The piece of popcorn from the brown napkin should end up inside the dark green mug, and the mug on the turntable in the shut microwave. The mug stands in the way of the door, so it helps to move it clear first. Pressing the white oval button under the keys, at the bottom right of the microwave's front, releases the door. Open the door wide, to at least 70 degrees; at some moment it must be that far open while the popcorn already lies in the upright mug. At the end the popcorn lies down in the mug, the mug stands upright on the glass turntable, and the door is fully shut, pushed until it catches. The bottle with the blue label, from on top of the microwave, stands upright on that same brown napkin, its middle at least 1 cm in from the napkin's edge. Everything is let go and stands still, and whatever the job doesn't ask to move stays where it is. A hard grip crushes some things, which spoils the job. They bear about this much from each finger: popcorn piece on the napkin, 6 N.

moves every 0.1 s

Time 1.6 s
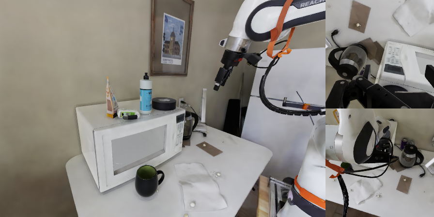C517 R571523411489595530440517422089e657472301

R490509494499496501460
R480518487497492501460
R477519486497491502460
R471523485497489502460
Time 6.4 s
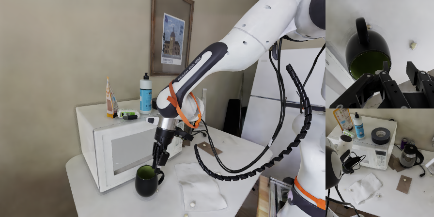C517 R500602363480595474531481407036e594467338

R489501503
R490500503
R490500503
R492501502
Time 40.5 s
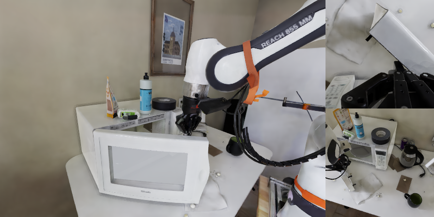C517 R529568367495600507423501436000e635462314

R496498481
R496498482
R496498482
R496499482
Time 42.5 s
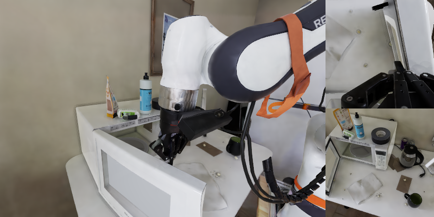C517 R511568327496600505423500436000e627461315

R475500478496500497500
R478500481497500497500
R481500483497500497500
R483499485497500497500
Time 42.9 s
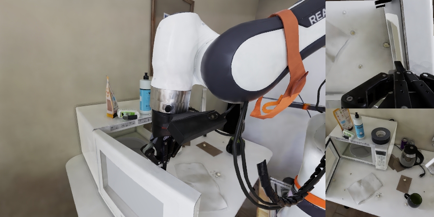C517 R506568322496600504423500436000e622461318

R484499486497500497500
R484499487497499497500
R484499487497499498500
R486499488497500498500
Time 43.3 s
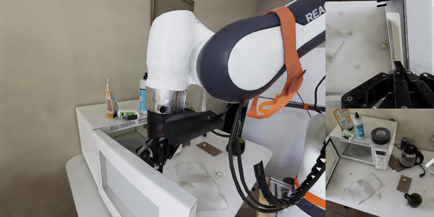C517 R504568320497600504423500436000e620461319

R488499490498500498500
R490499492498500498500
R491499493498500498500
R492499493498499498500
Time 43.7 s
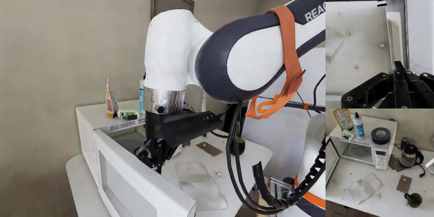C517 R503568320497600504423500436000e618461320

R492499493498499498500
R493499494498500498500
R494500497
R496500499
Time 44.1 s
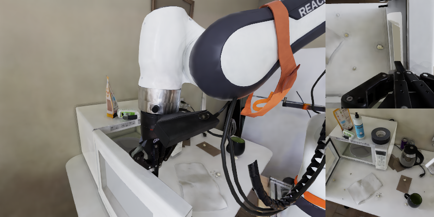C517 R501568318498600502423500436000e616461321

hold
hold
R502500501
R503499501
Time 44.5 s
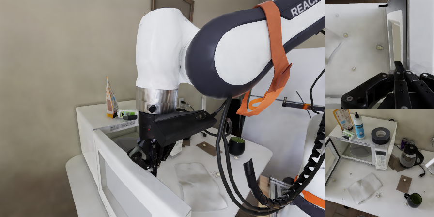C517 R501568318499600501423500436000e615461322

R502499501
R502499501
R502499501
R502499501
R502499501
R502499501
R502499501
R502500501
R502501501
R502501501
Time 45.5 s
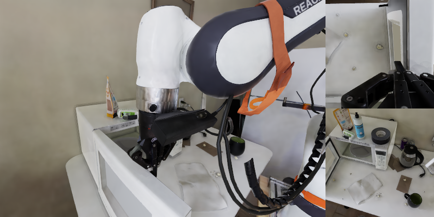C517 R501567318499600502423500436000e615461321

R502502501
R502501501
R501501500
hold
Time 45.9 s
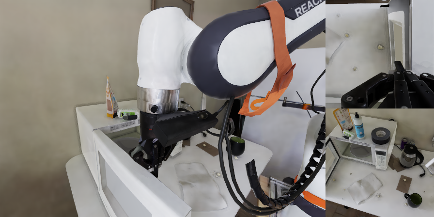C517 R502568318499600502423500436000e616461321

hold
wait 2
R508504511499504500500
R517507522499509500500
R517507522499509500500
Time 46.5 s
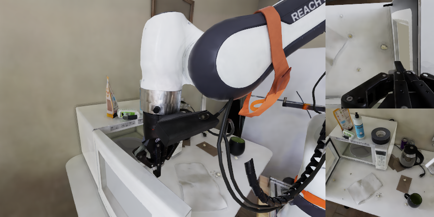C517 R504569322500600503421502439000e617461321

R521508526499511501500
R523508528499513502500
R526510532499515503500
R521508526499512503500
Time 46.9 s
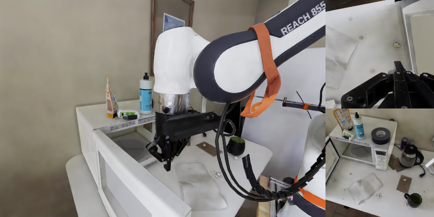C517 R511572331502600502414503450000e621460318

R522508527499512503500
R522508528499513503500
R525510532499515503500
R519508526499513503500
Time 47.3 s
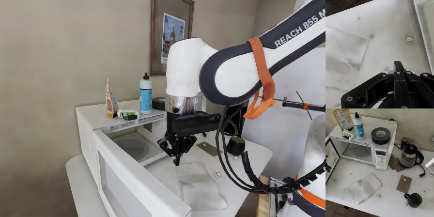C517 R519575340502600502408503461000e626461316

R520509526499513503500
R521509527499514503500
R524510531499515503500
R519508526499513503500
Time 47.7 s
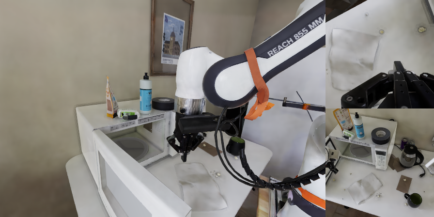C517 R526578349502600502403503474000e629461314

R519508527499513503500
R520509528499514503500
R522510532500515503500
R517509526500512503500
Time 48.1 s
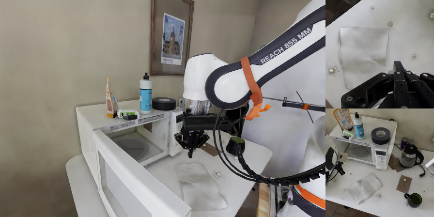C517 R533580358502600502401502486000e630461313

R518509527499513503500
R519510529499514503500
R521511534499515503500
R516509528500512502500
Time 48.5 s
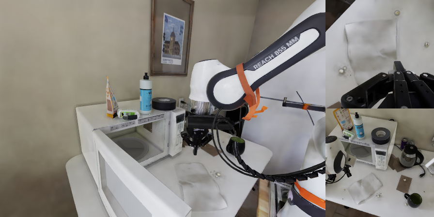C517 R541583368502600501400502502000e631461313

R516509530500512502500
R517510532500513502500
R520511537500514502500
R516510532500511501500
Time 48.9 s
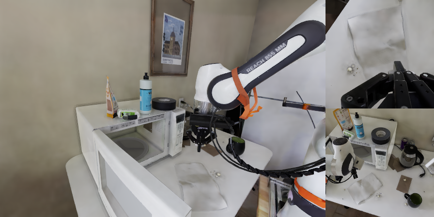C517 R547586377501600501401501515000e630461313

R516512533500511501534
R515514535500512501534
R517516540500514501531
R513515533500511501522
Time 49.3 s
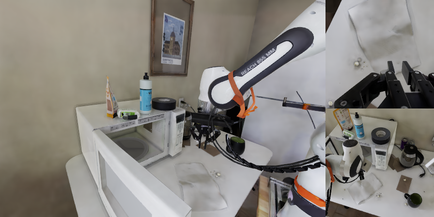C517 R554588387501600502404500528026e628461315

R513516535499512501513
R513516537499512500500
R515517542499514500500
R510514536499511500500
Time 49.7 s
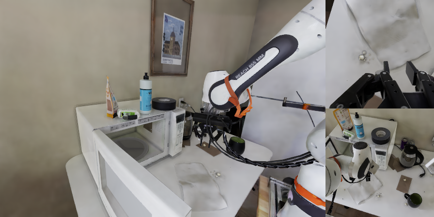C517 R560591396501600502408500540034e625460320

R508514539499511501500
R507515542499512501500
R510516547499514501500
R507515540499511500500
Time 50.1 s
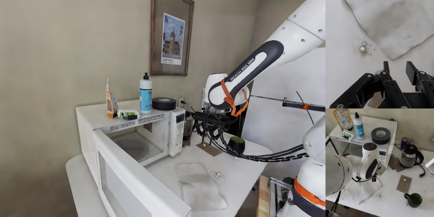C517 R565593406501600501414500551034e622460326

R507516542499511500500
R507516545499512501500
R509517549499513501500
R507516543499511501500
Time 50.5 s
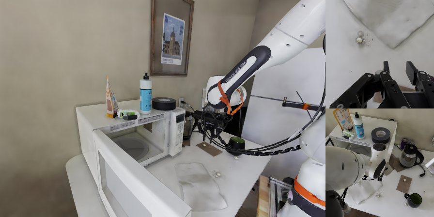C517 R569596415501600501420500560034e619460333

R507517544499511500500
R508518546499512500500
R510519550500514500500
R507518544500511500500
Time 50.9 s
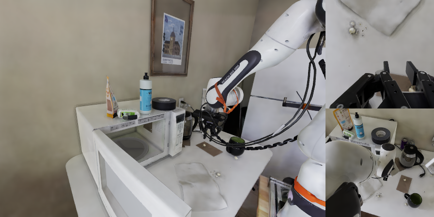C517 R574599427501600501429500571034e617461343

R508519545500511500500
R509519547499512500500
R511520552499513500500
R509518545500511500500
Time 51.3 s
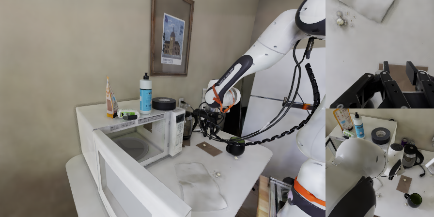C517 R577601436500600501438500578034e616463351

R510521545500510500500
R510524546500509500500
R511526550500509500500
R509523544500507500500
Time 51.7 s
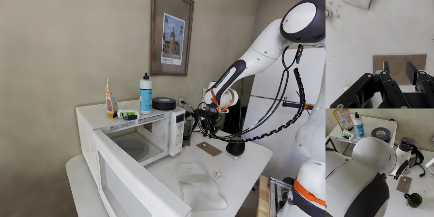C517 R582605448500600500447500585034e615467361

R508527545500506499500
R507530546500504499500
R507533548500504499500
R506531542
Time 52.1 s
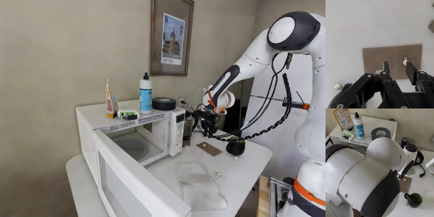C517 R584610458500600500451500587034e614472370

R506530540
R504528536
R503525533
R503523529
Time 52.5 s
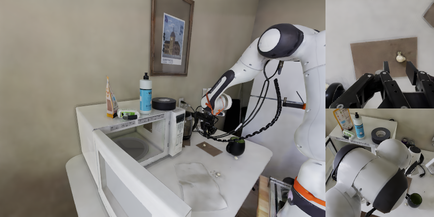C517 R586616466500600499453500588034e613477377

R503521526
R503519523
R503517520
R503516519
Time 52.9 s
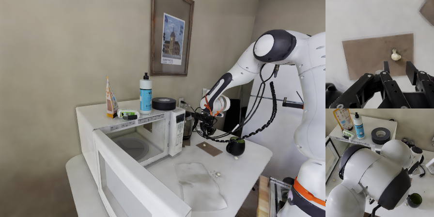C517 R586618470500600499454500589034e613480381

R504516518
R504516518
R504515516
R503513513
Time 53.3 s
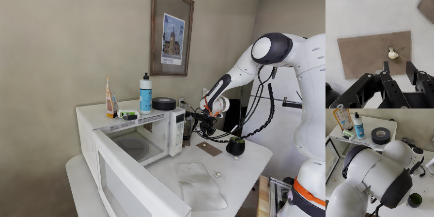C517 R587620472500600500454500589034e613481383

R502511511
R502510509
R502509509
R502509508
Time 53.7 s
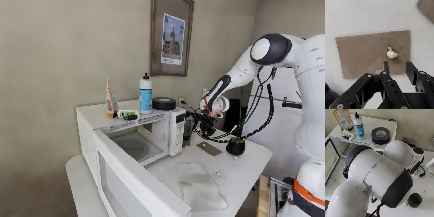C517 R587621473500600500453500588034e612482384

R501509508
R500507506
R499504504
R499501502
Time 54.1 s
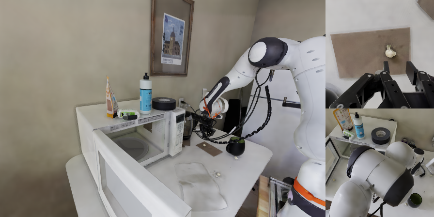C517 R587623475500600500452501588034e612484386

hold
R499498499
R499498498
R500498498
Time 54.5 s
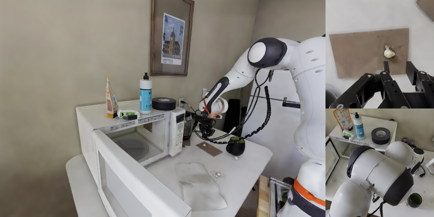C517 R587623475501600500451500587034e612484386

R501498498
R501498498
R501498498
R500498498
R500498498
R500498498
R500498498
R500498498
R500499498
R500499497
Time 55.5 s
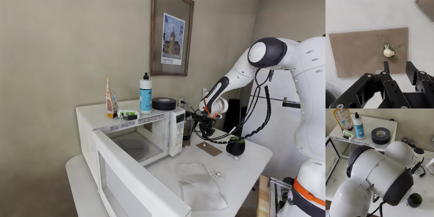C517 R587623475501600500452500587034e612484386

R500500497
R500500497
R500500498
hold
hold
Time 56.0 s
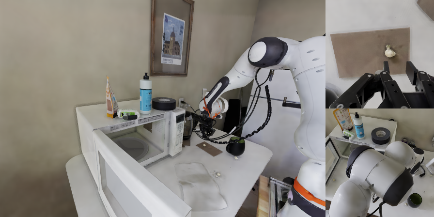C517 R587623475501600500452500588034e612484386

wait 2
R499511498
R500520496
R499521496
R499525499
R498525502
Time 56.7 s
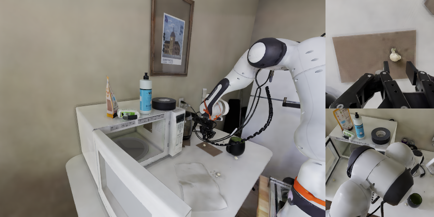C517 R588627472501600500452501588034e611485386

R498525504
R498523504
R499521505
R499519506
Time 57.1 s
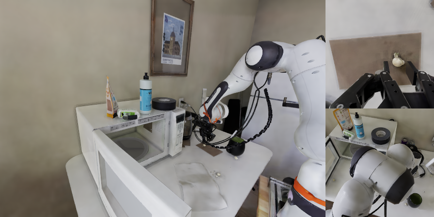C517 R587631471501600500452501588034e611487388

R499518506
R499518507
R499516507
R499514507
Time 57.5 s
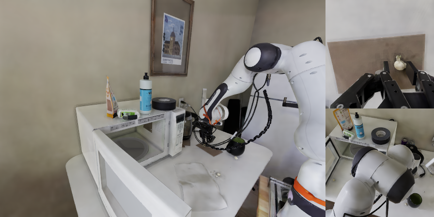C517 R587634471500600499452501588034e611488389

R499511508
R499509508
R499508509
R499508509
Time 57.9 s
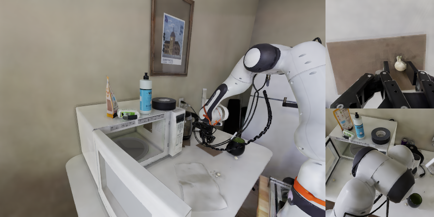C517 R588635471500600500452501588034e610489390

R498508508
R498506507
R499504505
R499501503
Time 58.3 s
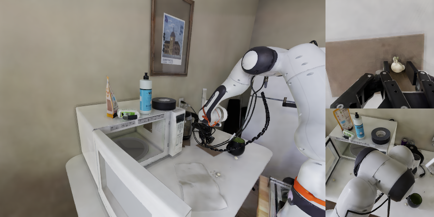C517 R587637473501600500452500588034e610491391

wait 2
R501499498
R501499498
R501499498
R500499498
R500499498
R500499498
R500499498
R500499498
R500499498
R500499498
R500499498
R500499498
R501499498
R501499498
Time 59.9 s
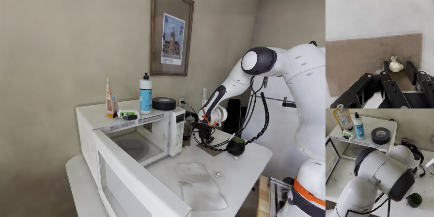C517 R587637474501600500452500588034e610491391

R501499498500501500483
R501499498500501500483
R501499498500501500486
R501500498
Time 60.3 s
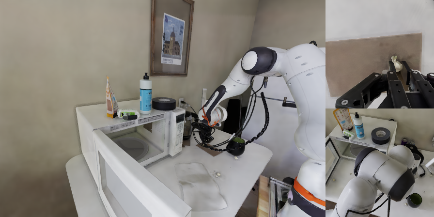C517 R587637474501600500452500588017e610491391

R501500498
R501500498
R500499498
hold
hold
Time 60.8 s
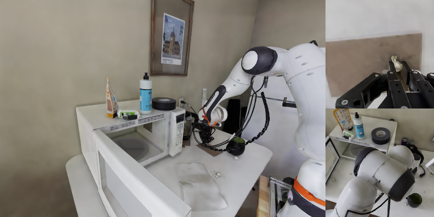C517 R587637473501600500453500588017e610491391

hold
hold
R504483499
R508466498
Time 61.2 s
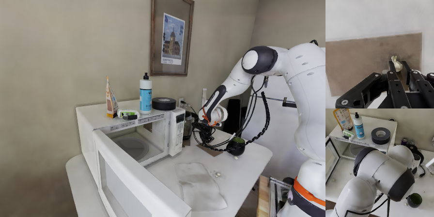C517 R588635473501600500453500588017e610489390

R519446492
R528433486
R539428479
R547430474
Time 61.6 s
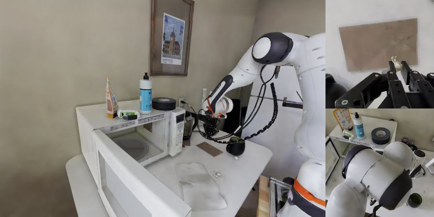C517 R595618471501600501455500589017e614479380

R555438469499497501500
R560446467499497501500
R556462468499497501500
R551475470
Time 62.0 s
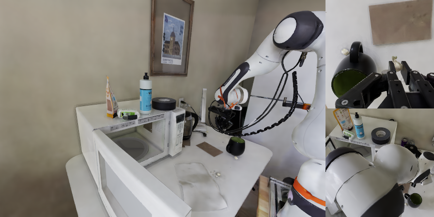C517 R610604464501600501455500589017e620469368

R544484474
R533490480
R528495485
R525497488
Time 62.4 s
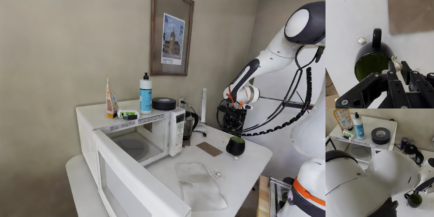C517 R623600457501600500454500589017e624466360

R523499491
R521499494
R518498496
R516498499
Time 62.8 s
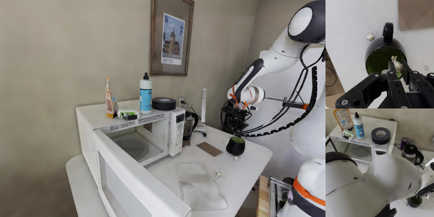C517 R628601454501600499454501589017e625465358

R514498500
R513498501
R513498502
R513498502
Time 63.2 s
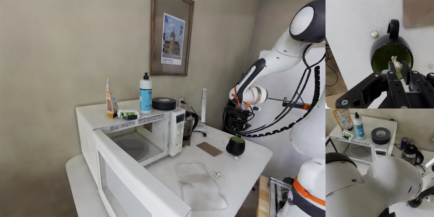C517 R631601452500600498454502589017e626465357

R511498503502498500500
R508498504502498500500
R506498506502497500500
R505498506502497500500
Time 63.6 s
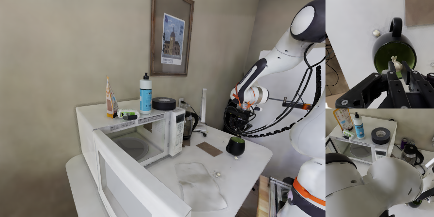C517 R633601451500600498454502589017e626465357

R505498507502497500500
R504498506
R502499505
R500499504
